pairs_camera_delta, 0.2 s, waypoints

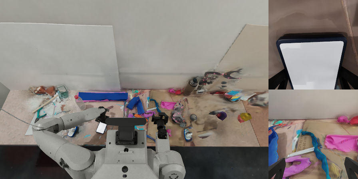R 215 211 1379, 2 -61 79, 100 4 0, 89. L -284 306 1480, -4 61 80, 95 27 -15, 75. Camera 1436, 1 -52 -85

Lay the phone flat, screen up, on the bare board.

L: position x=+3 y=-5 z=-1 rotation rx=+1.0 ry=+0.4 rz=-0.2 grip=-40
